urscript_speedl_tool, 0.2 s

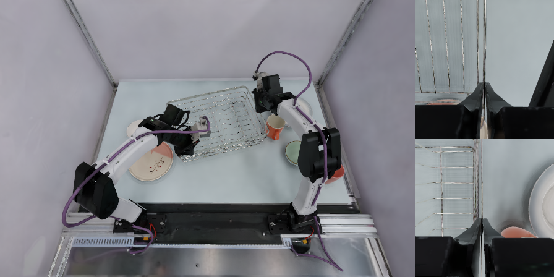R 205 812 655, -17 72 68, 97 -1 25, 3. L -83 803 425, 59 80 11, 26 -6 -96, 4. Camera 955, -2 86 52, 100 2 0

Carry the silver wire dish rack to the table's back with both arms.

speedl(in_tool([0.049, -0.002, 0.058, -0.07, 0.05, 0.07]), a=5) # right
rq_move(255) # right
speedl(in_tool([-0.018, -0.112, -0.006, -0.08, 0.00, 0.11]), a=5) # left
rq_move(255) # left
